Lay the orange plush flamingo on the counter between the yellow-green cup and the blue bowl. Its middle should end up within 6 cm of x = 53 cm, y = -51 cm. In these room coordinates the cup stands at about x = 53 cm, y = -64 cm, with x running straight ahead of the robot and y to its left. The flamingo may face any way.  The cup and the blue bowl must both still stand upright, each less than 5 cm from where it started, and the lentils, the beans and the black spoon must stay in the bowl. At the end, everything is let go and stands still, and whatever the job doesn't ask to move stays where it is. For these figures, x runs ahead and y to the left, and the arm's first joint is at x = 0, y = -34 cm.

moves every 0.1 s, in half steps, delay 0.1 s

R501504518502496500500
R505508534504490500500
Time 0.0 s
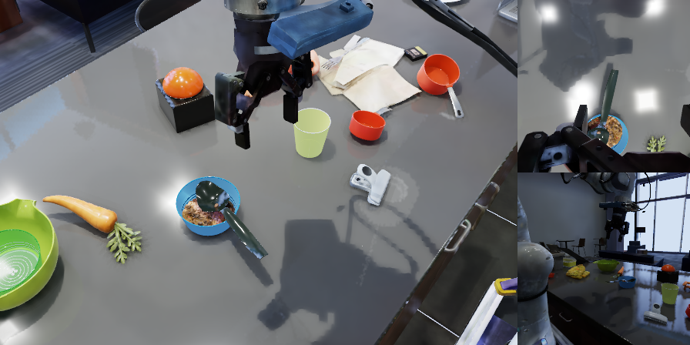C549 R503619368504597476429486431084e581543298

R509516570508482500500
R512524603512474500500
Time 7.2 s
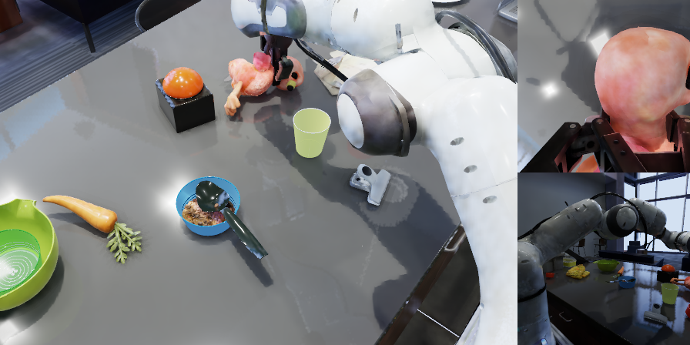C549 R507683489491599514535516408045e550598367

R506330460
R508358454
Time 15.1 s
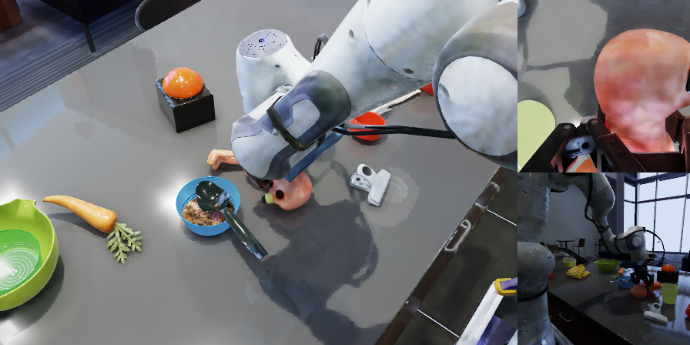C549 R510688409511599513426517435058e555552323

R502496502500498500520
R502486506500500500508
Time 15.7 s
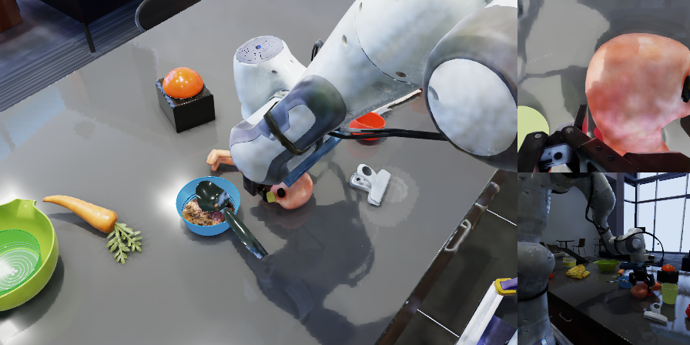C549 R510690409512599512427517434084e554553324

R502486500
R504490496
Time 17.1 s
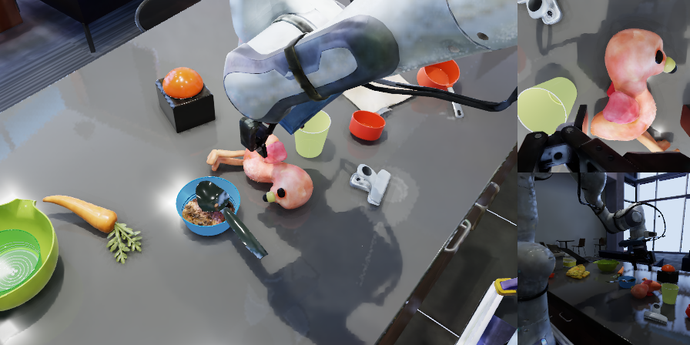C549 R510659408512599512426517435084e568546312

R486490497
R486506497
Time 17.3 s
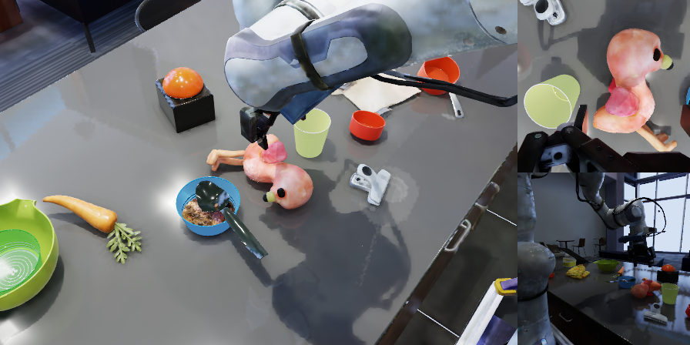C549 R510655407511599512426516435084e570545311

R486510499
R486510499
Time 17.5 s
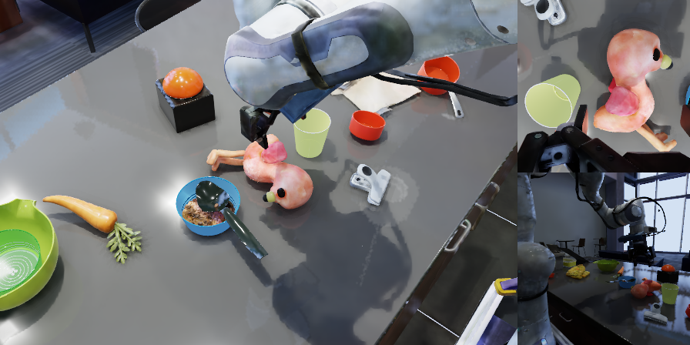C549 R510654407511599512426516435084e570545311

R486510499
R486510499
R490510502
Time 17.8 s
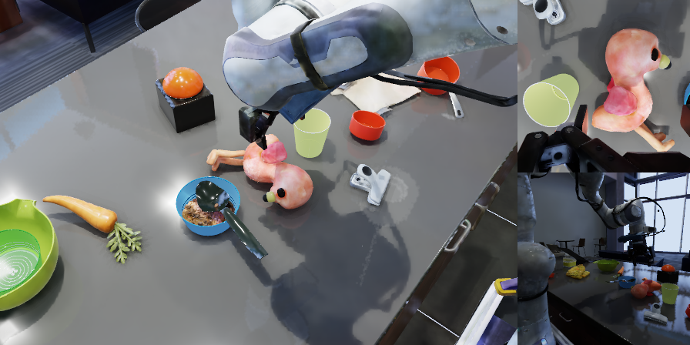C549 R509654407511599512426517434084e570545311

R494510504
R498508506
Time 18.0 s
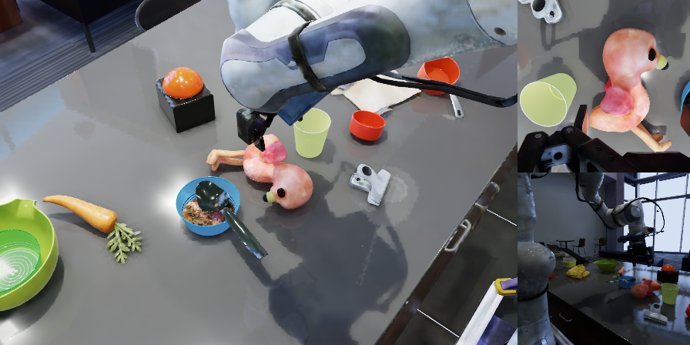C549 R509655406512599512427517434084e570545311

R498504508
R498500508
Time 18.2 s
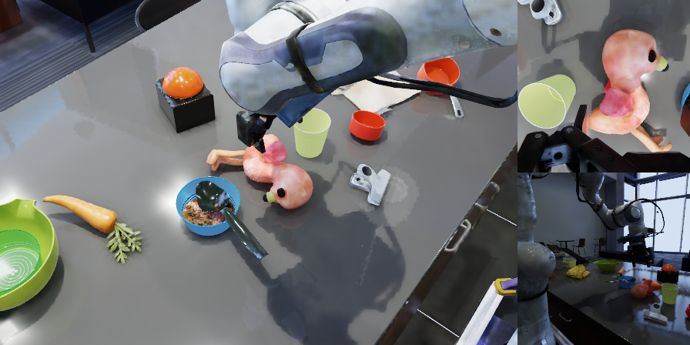C549 R509656406512599512427517434084e569545311

R498498508
R498498504
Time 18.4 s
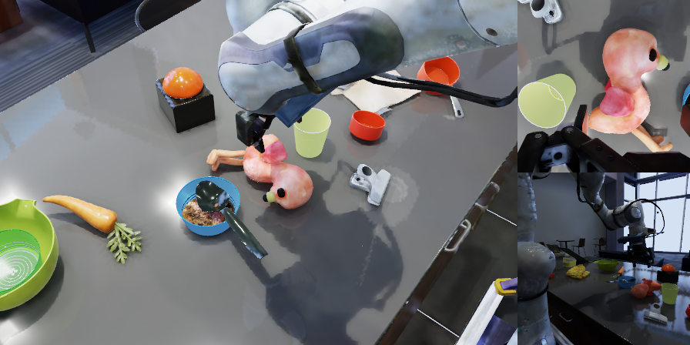C549 R508656407512599512427517434084e569546312

hold
hold
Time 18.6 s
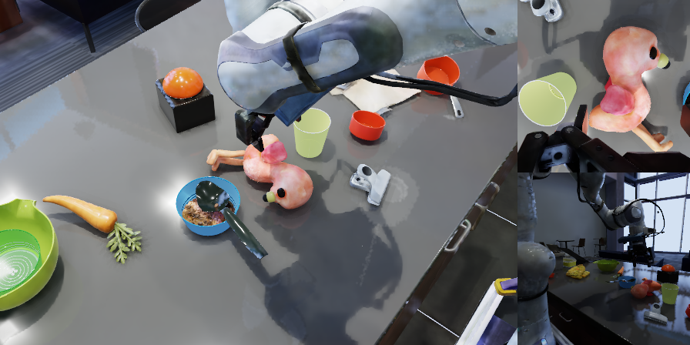C549 R508656407512599512427517434084e569546312

hold
hold
hold
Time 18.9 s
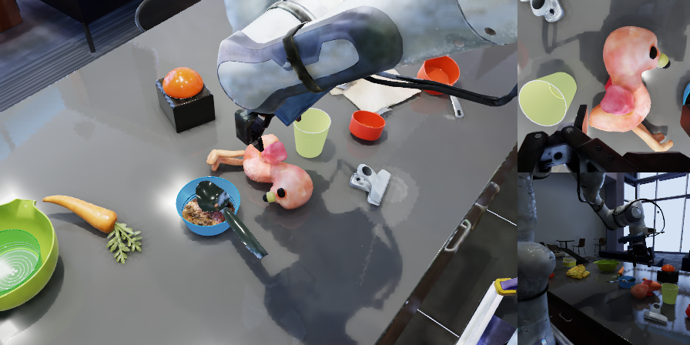C549 R508656407512599512427517434084e569546312

hold
hold
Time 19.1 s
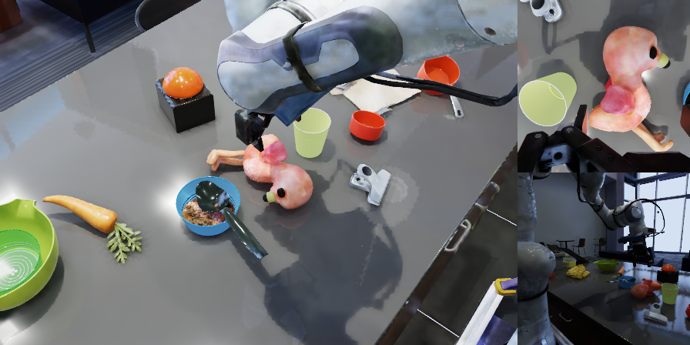C549 R508656407512599512427517434084e569546312

hold
hold
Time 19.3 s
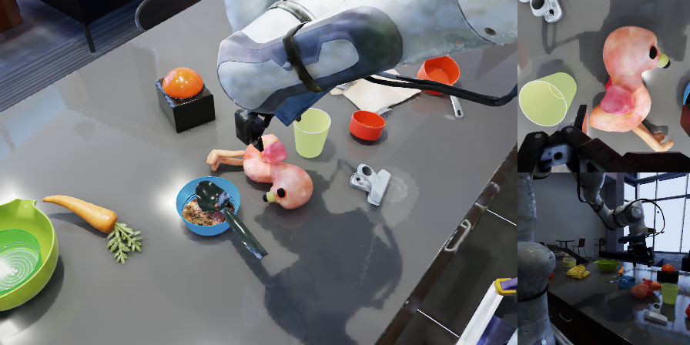C549 R508656407512599512427517434084e569546312

hold
hold
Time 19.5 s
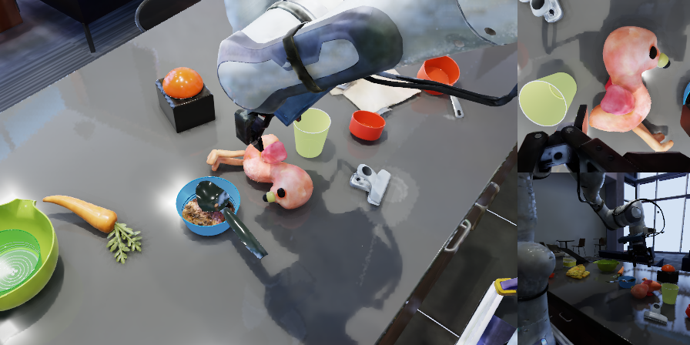C549 R508656407512599512427517434084e569546312

hold
hold
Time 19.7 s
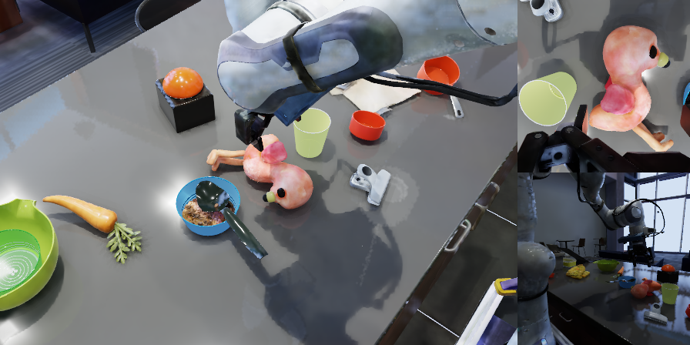C549 R508656407512599512427517434084e569546312

done
